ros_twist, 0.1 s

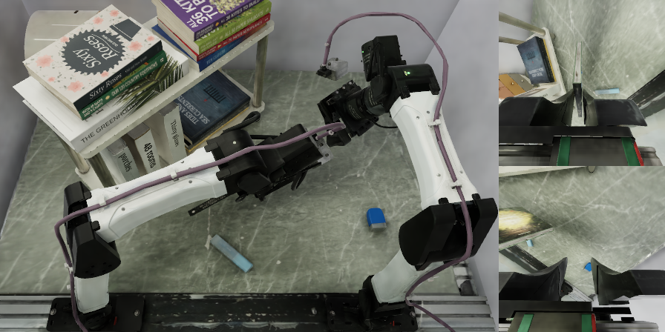R 334 -219 245, 34 37 -87, 66 -75 -6, 48. L 227 -49 248, 57 -25 -78, -77 -49 -40, 14. Camera -180 6 957, 52 -4 -86, -1 -100 4

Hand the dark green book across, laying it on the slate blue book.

right_twist: {linear: {x: 0.004, y: 0.002, z: -0.001}, angular: {x: 0.00, y: 0.00, z: 0.00}}
right_gripper: {position: 0.048}
left_twist: {linear: {x: 0.057, y: 0.052, z: 0.027}, angular: {x: -0.37, y: 0.06, z: 0.62}}
left_gripper: {position: 0.000}
